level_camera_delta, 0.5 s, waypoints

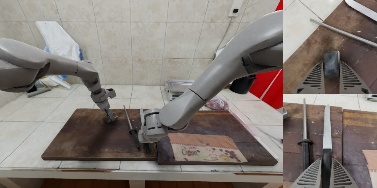R 33 573 416, -4 89 46, 100 0 9, 28. L -216 575 594, 15 98 14, 67 0 -75, 50. Base. Camera 643, 0 54 84, 100 0 0

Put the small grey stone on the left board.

R499505500500500500472 L500505500500500500459 B500500500
